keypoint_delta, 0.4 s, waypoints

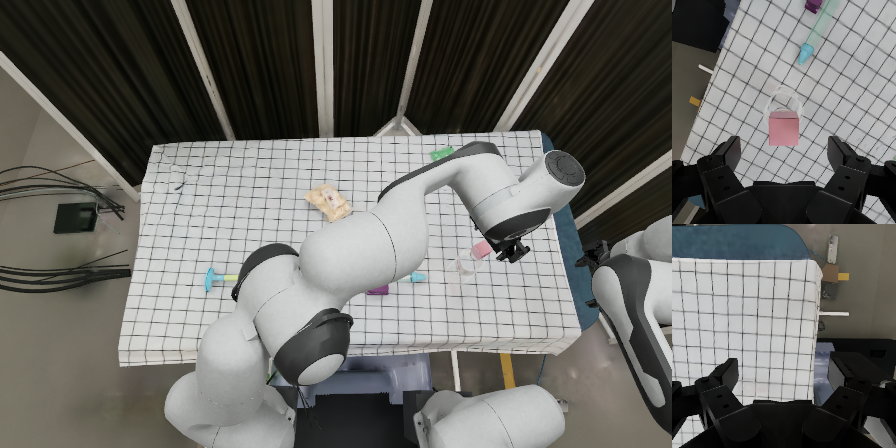R 562 863 228, 0 100 0, 2 0 -100, 81. L 363 866 329, 0 100 0, -47 0 88, 76. Camera 1166, 0 92 40, 100 0 0

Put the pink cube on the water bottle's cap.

R500500500500500505500500496 L500467502496502505505500488
